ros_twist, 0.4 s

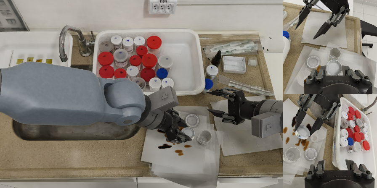R 435 -206 122, 50 50 -71, 78 11 62, 53. L 348 -137 85, -1 -61 -80, -98 -15 12, 41. Camera 121 6 836, 43 -1 -90, -1 -100 0

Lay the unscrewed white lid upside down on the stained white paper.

right_twist: {linear: {x: 0.074, y: -0.030, z: -0.015}, angular: {x: -0.35, y: 0.55, z: -0.32}}
right_gripper: {position: 0.054}
left_twist: {linear: {x: 0.002, y: -0.018, z: -0.080}, angular: {x: 0.46, y: -0.12, z: 0.08}}
left_gripper: {position: 0.029}
